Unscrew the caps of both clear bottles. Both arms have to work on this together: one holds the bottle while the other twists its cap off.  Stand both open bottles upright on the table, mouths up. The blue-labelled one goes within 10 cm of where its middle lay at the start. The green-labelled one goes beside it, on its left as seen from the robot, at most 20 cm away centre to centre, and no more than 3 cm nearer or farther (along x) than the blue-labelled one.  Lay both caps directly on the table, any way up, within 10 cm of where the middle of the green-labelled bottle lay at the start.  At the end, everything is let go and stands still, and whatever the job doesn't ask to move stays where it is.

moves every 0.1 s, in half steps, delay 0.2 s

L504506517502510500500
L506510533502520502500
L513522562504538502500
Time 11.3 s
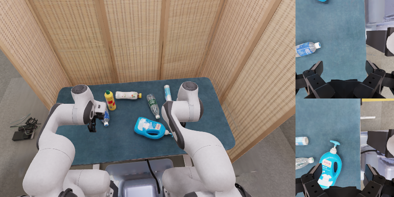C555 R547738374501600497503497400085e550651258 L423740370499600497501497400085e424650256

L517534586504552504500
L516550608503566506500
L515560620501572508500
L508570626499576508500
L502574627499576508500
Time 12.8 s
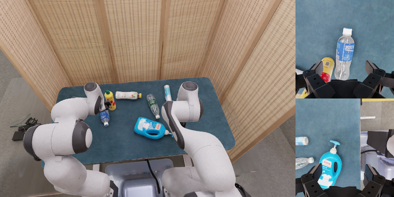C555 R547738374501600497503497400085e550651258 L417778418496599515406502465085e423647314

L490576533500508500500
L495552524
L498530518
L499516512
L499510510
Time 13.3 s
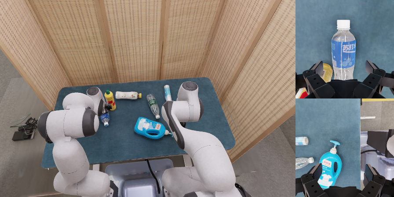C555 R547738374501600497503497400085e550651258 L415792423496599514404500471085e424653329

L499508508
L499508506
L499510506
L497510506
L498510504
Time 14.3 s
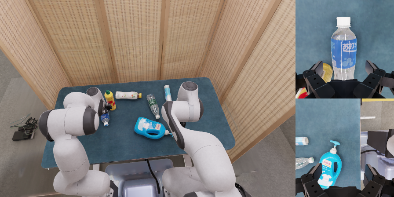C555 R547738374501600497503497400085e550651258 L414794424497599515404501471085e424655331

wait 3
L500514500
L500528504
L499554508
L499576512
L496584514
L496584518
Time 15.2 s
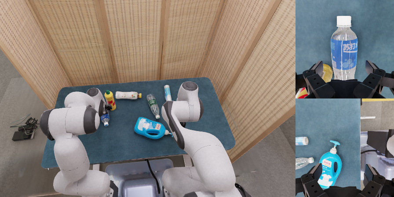C555 R547738374501600497503497400085e550651258 L414798424497599515404502471085e424657334

L496568518
L498552516
L498532514
L501516512
L501506508
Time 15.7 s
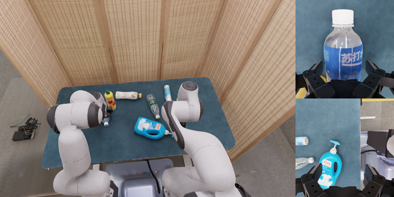C555 R547738374501600497503497400085e550651258 L414810425497599514404501471085e424663343

L501500506
L500500504
hold
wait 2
L500502502500502500460
L502502502500502500460
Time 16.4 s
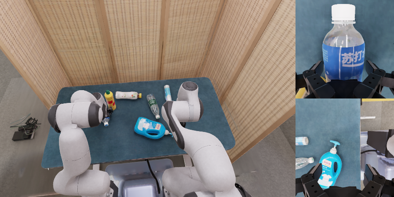C555 R547738374501600497503497400085e550651258 L414811426497599515404501471085e423665344

L500502502500500500460
L500502500500500500460
L500502500500500500460
L500502500500500500460
L500500500500500500460
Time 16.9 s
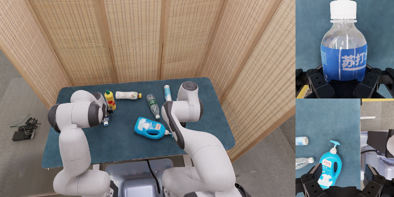C555 R547738374501600497503497400085e550651258 L414811426497599515404501472052e423665344

L500498502500500500460
hold
hold
hold
hold
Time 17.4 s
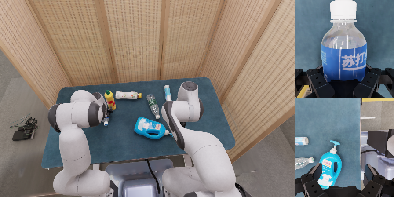C555 R547738374501600497503497400085e550651258 L414811427497599515404501472052e423664344

L497478488
L495456475
L491420457498492498490
L489386436495486493490
R479502510499506510500 L504374424490468483490
R456506519498512520500 L521370418485452474490
R417512539498524536492 L548388425481440468490
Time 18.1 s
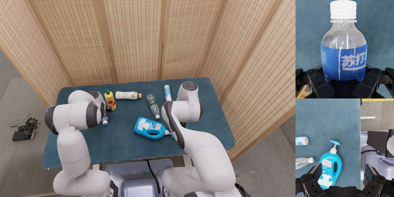C555 R547738374501600497503497400085e551650259 L412802425499599514406504467052e423660338

R387518556495532548492 L570408431479436468490
R361526573491538559489 L587432443479434468490
R346532582489540565500 L596448450479434468490
R341538589486542569493 L601460457478434465490
R341542589486544569500 L605464459478434465490
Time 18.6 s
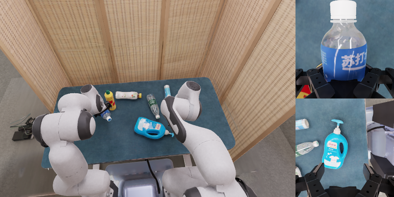C555 R526738382470595502486497401074e552648265 L423785417516598507427517434052e423651323

R342546587487544567495 L609466464477434467490
R344548585489542565500 L614466466477434467490
R346556582491540563500 L610470468477440469490
R348562580491538561500 L602474469479446472490
R370570568493530546500 L578478468482458480490
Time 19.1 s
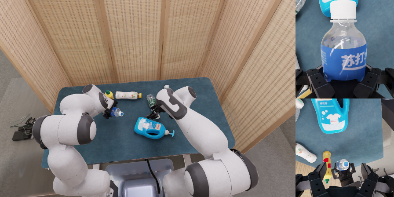C555 R495743395431571512463479409069e553644285 L443781416535593507464520409052e425649320

R389576560495522530500 L558482470486468484490
R416570551496512514500 L535484472489480491490
R433558543500506504500 L519484474492488495490
R452544535 L509486473494492497490
R463532528 L509486475496494498490
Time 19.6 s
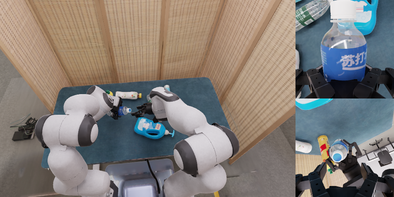C555 R475753403418554520457466416069e546644303 L453780415543590508483517403052e426649320

R478522520 L507486473496494498490
R486518515 L507486473496496500490
R493516511 L507486475
R495514510 L506488483
R493514509 L501492490
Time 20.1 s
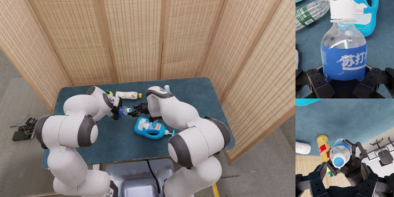C555 R471756405418554520457466416069e543645308 L454779413543590508485516402052e426649318

R493514509 L496498498
R493514507 L494504501
R495514506 L496508504
R497510506 L498508504
R500504504 L500508504
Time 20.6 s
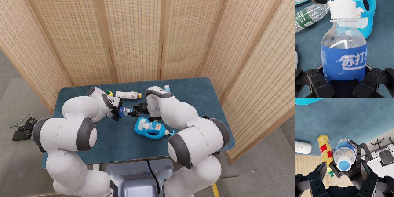C555 R471757406419555521456467416069e542645309 L454777411543590508486515402052e427648315

L500506504
R502496500 L500506504
R502494498 L500506504
R502496498 L500506504
R502496498 L499504506
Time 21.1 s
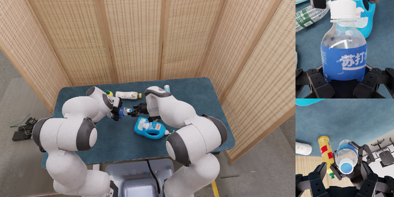C555 R470758407419555521456467416069e541645310 L454777411543590508486515402052e427648316

R502496498 L501502506
R502496498 L501500508
R502496498 L501498508
R502496498 L501498506
R502496498
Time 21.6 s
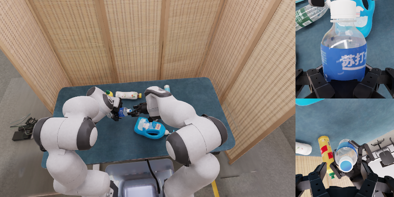C555 R470758407419555521456467416069e541645310 L454778411543590507485515402052e427648316

R502496498
R502496496
R500496496
R500496496
R500496496
R494498495500500502478
R489500495500500502478
R491502493500498502460
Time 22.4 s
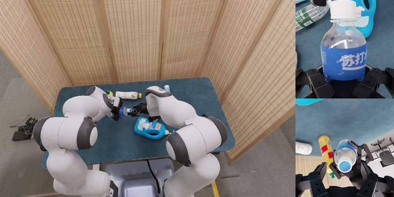C555 R470757407419555521456467416068e541645310 L454778412543590507485515402052e427648317

R491504493500498502460
R493504493500498502460
R495504493500498502468
R494504495500498500473
R494504495500498500473
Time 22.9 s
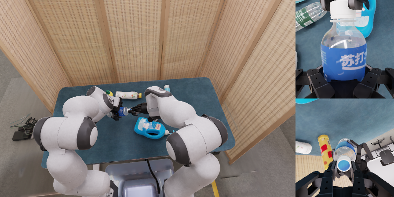C555 R470757407419554522456467416027e541645310 L454778412543590508485515402052e427648317

R494504495500498500473
R494504495
R494504495
R494504495
R494504495
R494504495519484496490
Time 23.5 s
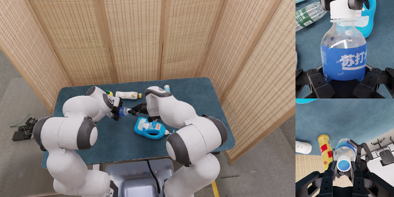C555 R470757407419554522456468416027e541645310 L454778412543590507485515402052e427648317

R494504495539470490490
R494504495574448482490
R496504498597434474490
R496502498610426472490
R498502498583444479490
R500502500587440477490
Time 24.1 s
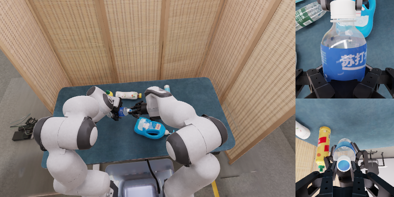C555 R469757406419554521484514402027e541645310 L454778412543590507485515402052e427648317

R502500500597434474490
R504498498614424470490
R506496501616422470490 L502498498
R506496501587442477490 L504498498
R506496501589440476490 L506496499
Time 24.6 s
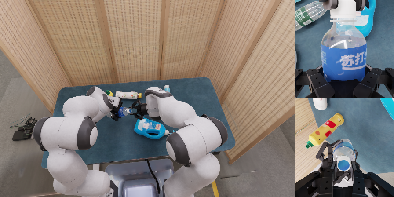C555 R469758406418554521529570434027e541645310 L453778412543590507485515402052e427648317

R508494501597434474490 L508496499
R508494501614424470490 L510496497
R510494501606430471490 L510496497
R510492501593438474490 L510496497
R520482498560458482490 L510496497
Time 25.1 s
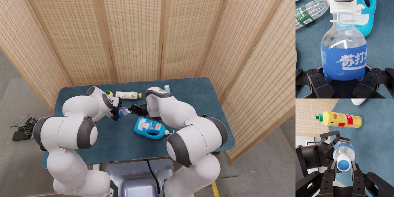C555 R470758405418554521556583506027e542645310 L453779412542590508486515402052e427648317

R531474495533476492490 L508496497
R539468492515488496490 L508496497
R543462491506494499490 L502496498
R539462492 L496498500
R537464494 L490500501
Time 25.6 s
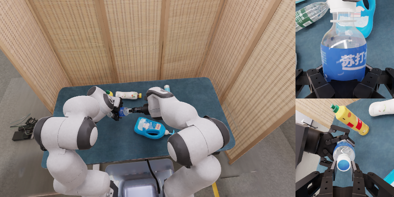C555 R473757404419554521558573536027e543645308 L455778412543590507484515403052e427648317

R529470495 L488504501
R525476497 L488504501
R522486498 L488504501
R522490498 L490504501
R524492499 L492504499
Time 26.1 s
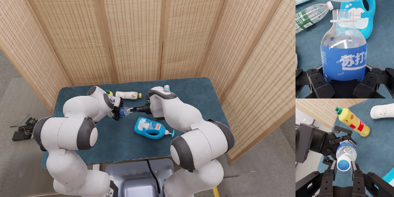C555 R474753404418553521557573538027e545644305 L455778412543590507485515402052e427648316

R524492499 L496502500
R520492500
R514492500
R506494499
hold
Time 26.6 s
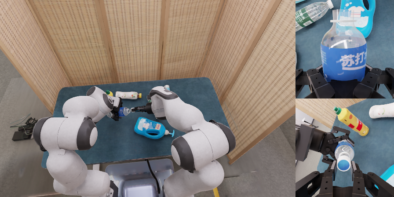C555 R477753404418554521557573538027e546644304 L454778412543590507485515402052e427648316

hold
hold
R498504500
R498504500
R498502500
R498502502
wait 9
R514506522492512495490 L490496503499498490490
R530512541485524490490 L479490504496496479490
R558522579472544481490 L460482502492494463490
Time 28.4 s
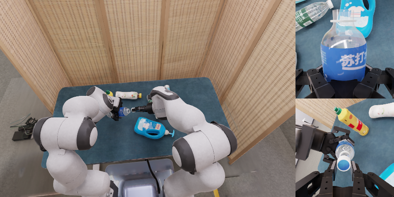C555 R478752404418554521557573536027e546644303 L454778412544590508486515402052e426648316

R577528607462558476490 L443476504490494449490
R594538635453572471490 L428472510489492436490
R599546644451576468490 L422474516488492430490
R575546619462560476490 L444488518491494451490
R570552614464558478490 L447498520490494449490
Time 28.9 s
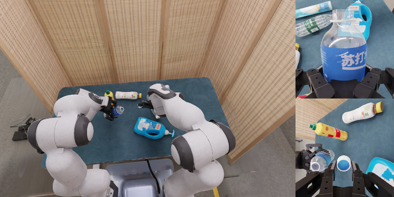C555 R492755418437572531574567496027e545645307 L445772410569572506495514401052e421649319

R554548590472546483490 L478506518492496465490
R564548596470552481490 L474502515489498455490
R557540587476546483490 L478504514492498467490
R566546596470552481490 L464508512491496455490
R557542585476546483490 L468510513494498467490
